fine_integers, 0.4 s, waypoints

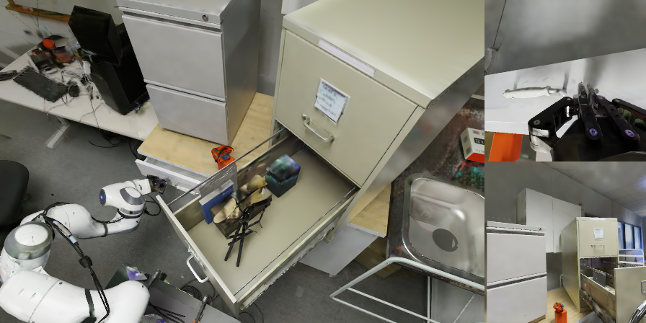R 588 309 -83, 76 -22 -61, 28 96 1, 0. Camera 98 -350 1105, 52 25 -81, 43 -90 -1
58809,30930,-8294,3269,22124,-1442,1

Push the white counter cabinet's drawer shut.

64863,32266,-8682,2305,22072,-1111,37
